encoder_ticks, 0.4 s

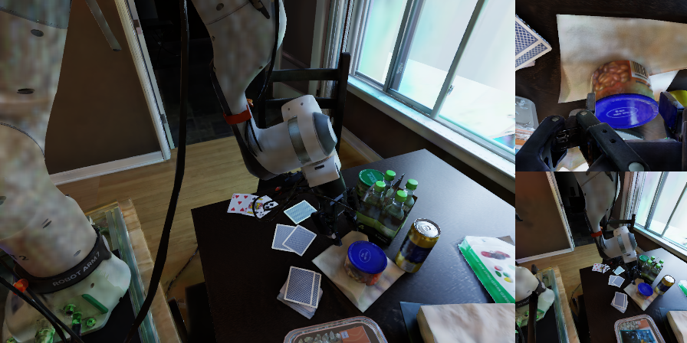R joints 1 31 -14 -125 -63 152 130, 538 -183 89, 8 -54 -84, 99 15 0, 62. Camera 155 -425 624, 39 67 -63, 85 -53 -3
2064,2400,1892,628,1330,3776,3530,62

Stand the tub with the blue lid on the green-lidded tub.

2052,2510,1856,697,1294,3842,3563,87
